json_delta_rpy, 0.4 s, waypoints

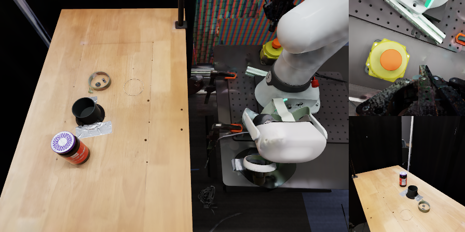R 15 -225 136, 6 39 -92, 93 32 20, 0. Camera 326 463 725, 4 -45 -89, -100 -7 -1

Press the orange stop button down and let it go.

{"arm": {"position": {"x": -34.3, "y": -22.3, "z": 6.1}, "rotation": {"roll": 0.9, "pitch": 1.7, "yaw": -0.8}}}
